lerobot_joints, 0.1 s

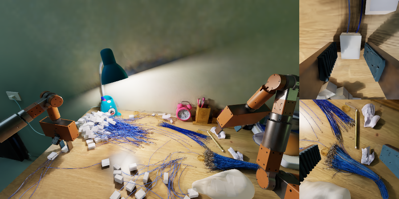R joints 157 -82 -83 -92 7 139 -15, 547 -347 158, 37 7 -93, 18 -98 -1, 88. L joints -146 -62 137 -79 -54 106 159, 586 428 19, 0 0 -100, 25 97 0, 39. Torso joints 0. Base. Camera 51 3 574, 88 0 -47, 0 -100 0
{"right_j1.pos": 157.3, "right_j2.pos": -82.1, "right_j3.pos": -83.1, "right_j4.pos": -92.1, "right_j5.pos": 7.3, "right_j6.pos": 138.7, "right_j7.pos": -14.7, "right_grip.pos": 100, "left_j1.pos": -145.7, "left_j2.pos": -62.3, "left_j3.pos": 136.5, "left_j4.pos": -79.5, "left_j5.pos": -54.4, "left_j6.pos": 106.0, "left_j7.pos": 159.5, "left_grip.pos": 44, "t1.pos": 0.1, "forward.pos": 0.0, "left.pos": 0.0, "turn_left.pos": 0.0}

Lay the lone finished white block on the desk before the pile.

{"right_j1.pos": 157.3, "right_j2.pos": -82.1, "right_j3.pos": -83.1, "right_j4.pos": -92.1, "right_j5.pos": 7.3, "right_j6.pos": 138.7, "right_j7.pos": -14.7, "right_grip.pos": 100, "left_j1.pos": -146.9, "left_j2.pos": -62.4, "left_j3.pos": 136.4, "left_j4.pos": -79.5, "left_j5.pos": -55.0, "left_j6.pos": 107.4, "left_j7.pos": 158.4, "left_grip.pos": 45, "t1.pos": 0.1, "forward.pos": 0.0, "left.pos": 0.0, "turn_left.pos": 0.0}
